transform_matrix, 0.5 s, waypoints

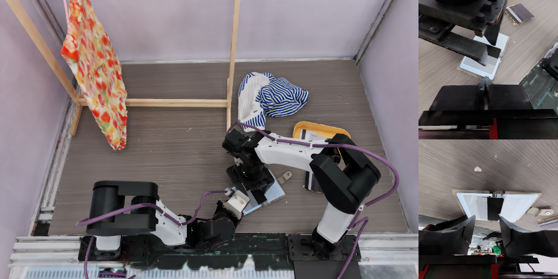R 164 -115 27, -2 1 -100, 45 -89 -2, 61. L 110 -68 19, 66 -62 -42, -67 -74 5, 0. Camera -172 0 960, 50 2 -87, 0 -100 -3
right matrix: 0.892 0.451 -0.020 0.164 0.451 -0.892 0.009 -0.115 -0.013 -0.017 -1.000 0.027; gripper: 0.061
left matrix: 0.338 -0.672 0.659 0.110 -0.252 -0.739 -0.625 -0.068 0.907 0.046 -0.419 0.019; gripper: 0.000

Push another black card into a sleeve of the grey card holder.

right matrix: 0.901 0.435 -0.008 0.165 0.435 -0.901 -0.001 -0.107 -0.007 -0.002 -1.000 0.023; gripper: 0.060
left matrix: 0.347 -0.683 0.642 0.108 -0.311 -0.730 -0.609 -0.060 0.885 0.012 -0.466 0.007
